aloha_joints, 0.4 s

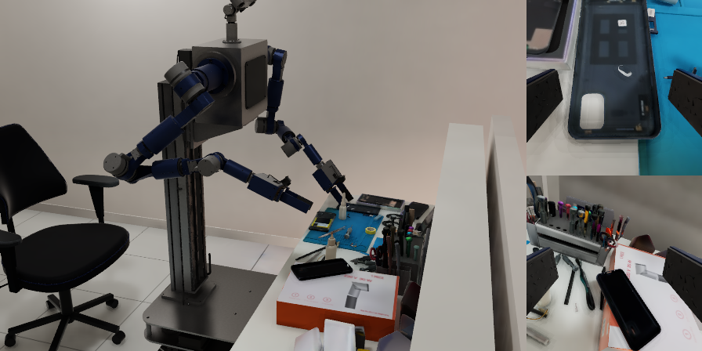R joints -139 68 120 -146 34 34 -15, 443 -397 236, 93 1 -37, 13 -94 30, 86. L joints -79 -84 150 -100 41 67 -66, 469 170 30, 65 -8 -76, -4 -100 6, 86. Torso joints 646. Base. Camera 799 -1848 876, -30 89 -34, 95 32 0
[-1.387, -1.470, 2.624, -1.753, 0.714, 1.176, -1.154, 1.00, -2.420, 1.188, 2.099, -2.540, 0.588, 0.589, -0.266, 1.00, 0.646, 0.000, 0.000, 0.000]

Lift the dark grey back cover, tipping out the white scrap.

[-1.351, -1.508, 2.568, -1.718, 0.742, 1.120, -1.120, 0.97, -2.420, 1.188, 2.099, -2.540, 0.588, 0.589, -0.266, 1.00, 0.646, 0.000, 0.000, 0.000]
